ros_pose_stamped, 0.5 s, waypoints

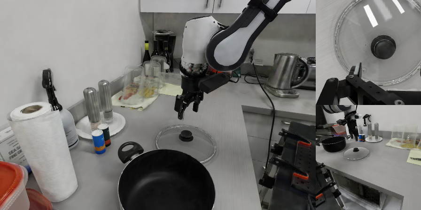R 511 148 135, 0 0 -100, 12 99 0, 88. Camera 242 673 486, 55 -69 -47, -78 -63 1
pose: {position: {x: 0.5107, y: 0.1479, z: 0.1351}, orientation: {x: -0.060, y: -0.998, z: 0.001, w: 0.000}}
gripper: {position: 0.0876}

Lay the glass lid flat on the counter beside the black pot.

pose: {position: {x: 0.5115, y: 0.1483, z: 0.1331}, orientation: {x: -0.060, y: -0.998, z: 0.001, w: 0.001}}
gripper: {position: 0.0874}
